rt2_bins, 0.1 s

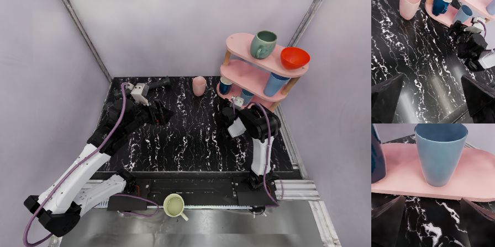R 429 -286 78, 80 -60 -5, -59 -80 4, 84. L 246 115 311, 76 -57 -29, -44 -80 41, 87. Camera -136 21 855, 51 0 -86, -2 -100 -2

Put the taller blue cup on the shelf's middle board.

0 130 126 127 127 127 127 8 128 128 128 128 128 128 0
